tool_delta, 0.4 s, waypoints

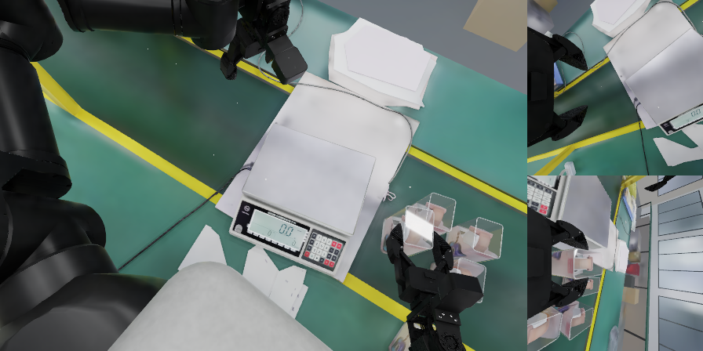R 333 703 145, 21 41 89, 97 0 -23, 67. L -31 611 496, -12 98 18, -86 -1 -52, 84. Camera 884, 0 93 36, 100 0 0

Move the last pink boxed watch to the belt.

R451530497491498505486 L500500500500500500499
